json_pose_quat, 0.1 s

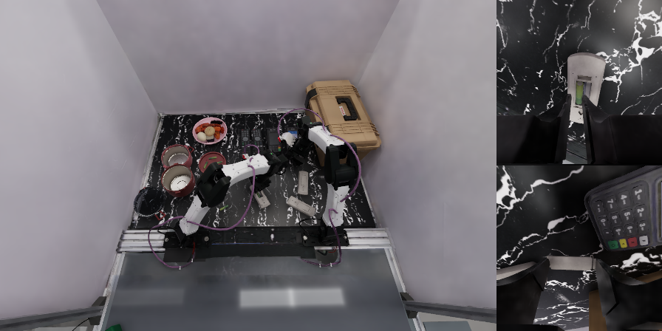R 396 -241 34, 9 18 -98, 89 -46 0, 61. L 217 -9 51, 16 28 -95, 48 -86 -17, 16. Camera -179 32 952, 50 0 -86, -1 -100 0
{"right": {"position": [0.396, -0.241, 0.034], "rotation": [0.054, -0.849, -0.518, -0.088], "gripper": 0.061}, "left": {"position": [0.217, -0.009, 0.051], "rotation": [0.118, -0.958, -0.238, -0.111], "gripper": 0.016}}

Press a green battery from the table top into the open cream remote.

{"right": {"rotation": [0.054, -0.849, -0.518, -0.089], "gripper": 0.056}, "left": {"position": [0.223, -0.008, 0.062], "rotation": [0.032, -0.968, -0.224, -0.107], "gripper": 0.015}}
